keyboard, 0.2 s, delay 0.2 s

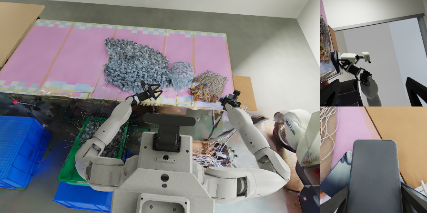R 544 1173 781, 34 71 61, 88 0 -48, 70. L 22 1022 787, 90 -25 35, -18 -96 -22, 89. Camera 1214, 2 84 54, 100 -2 0

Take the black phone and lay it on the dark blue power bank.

R> z20
